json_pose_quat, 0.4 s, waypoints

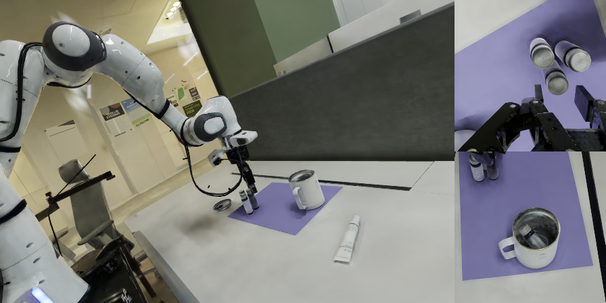R 621 37 77, 0 0 -100, 43 91 0, 42. Camera 180 -693 407, 48 86 -19, 77 -51 -39
{"arm": {"position": [0.621, 0.037, 0.077], "rotation": [0.000, -0.218, -0.976, 0.001], "gripper": 0.042}}

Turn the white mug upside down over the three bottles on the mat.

{"arm": {"position": [0.620, 0.013, 0.124], "rotation": [-0.019, -0.162, -0.987, -0.003]}}
